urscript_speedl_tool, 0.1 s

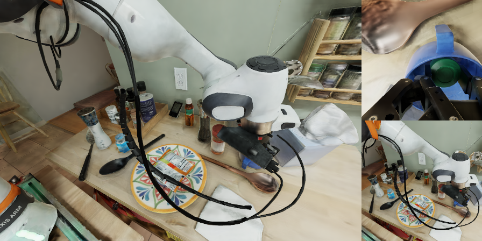R 227 412 335, 20 97 15, -57 -1 82, 41. Camera 449, -5 59 81, 100 8 0

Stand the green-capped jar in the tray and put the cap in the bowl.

speedl(in_tool([0.005, 0.001, 0.003, 0.00, 0.00, 0.00]), a=5)
rq_move(253)
